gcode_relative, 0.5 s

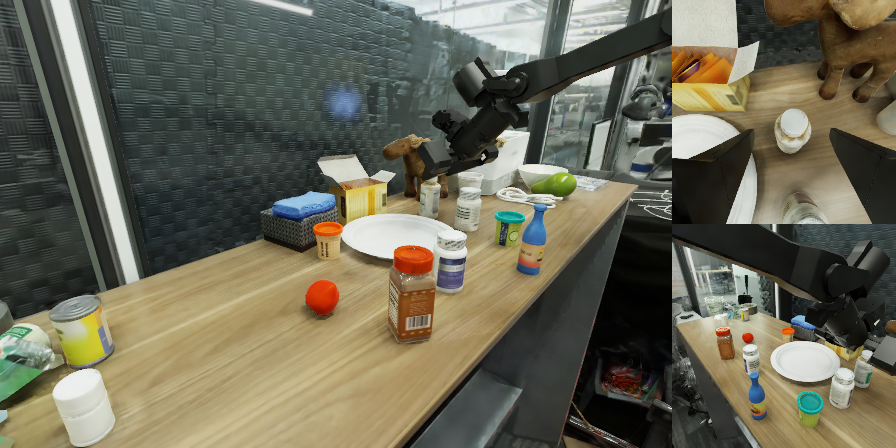R 599 -108 103, 68 -13 -72, -18 -98 0, 69. Camera 214 554 277, 68 -64 -36, -69 -72 -2

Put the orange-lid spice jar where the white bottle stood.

G91 G1 X-7.4 Y1.6 Z6.3 A0.0 B0.0 C0.0 S69.6
